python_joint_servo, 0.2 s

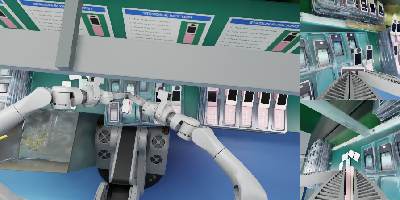R joints 10 -76 -116 -119 141 -19 -3, 530 -30 198, 40 76 -51, 11 -59 -80, 16. L joints -14 57 106 -104 -156 37 30, 531 7 199, 21 -59 -78, -14 -81 57, 0. Camera 346 -137 1328, 15 2 -99, 9 -100 0
right.servo_j([0.170, -1.321, -2.021, -2.073, 2.461, -0.337, -0.053])
right.gripper.move(0.016)
left.servo_j([-0.248, 0.989, 1.847, -1.820, -2.720, 0.648, 0.518])
left.gripper.move(0.000)

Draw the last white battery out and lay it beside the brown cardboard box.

right.servo_j([0.169, -1.321, -2.021, -2.074, 2.462, -0.337, -0.050])
right.gripper.move(0.000)
left.servo_j([-0.228, 1.011, 1.825, -1.860, -2.719, 0.633, 0.541])
